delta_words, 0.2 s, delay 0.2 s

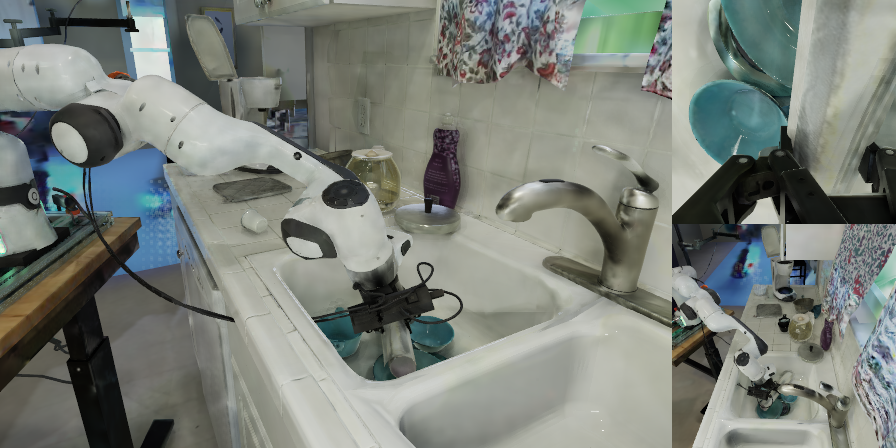R 117 500 708, 31 91 29, -94 33 -4, 44. Camera 367, 0 36 93, 100 0 0

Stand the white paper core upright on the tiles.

R left 1 up 34 near 10 tipaway 0 close 40
